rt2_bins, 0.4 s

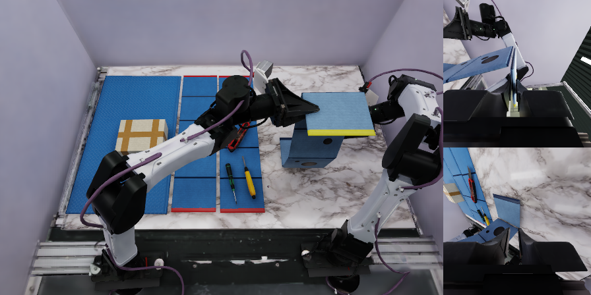R 363 -390 103, 26 54 -80, -8 -81 -58, 19. L 278 -187 356, 18 -98 7, -4 6 100, 7. Camera -94 40 851, 49 -3 -87, -6 -100 0

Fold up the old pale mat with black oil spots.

0 128 128 128 128 128 128 192 130 126 88 128 128 127 255
